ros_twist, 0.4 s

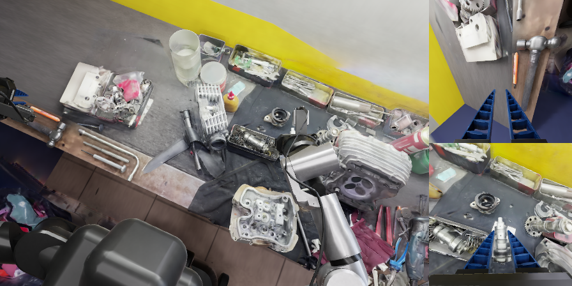R 546 -244 63, 51 10 -86, 37 -92 12, 29. L 306 566 126, 45 2 -90, -89 5 -44, 21. Camera 182 -132 1004, 26 11 -96, 41 -91 0

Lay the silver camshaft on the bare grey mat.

right_twist: {linear: {x: -0.099, y: 0.165, z: 0.141}, angular: {x: 0.50, y: 0.07, z: 0.52}}
right_gripper: {position: 0.000}
left_twist: {linear: {x: 0.000, y: 0.000, z: 0.000}, angular: {x: 0.00, y: 0.00, z: 0.00}}
left_gripper: {position: 0.022}
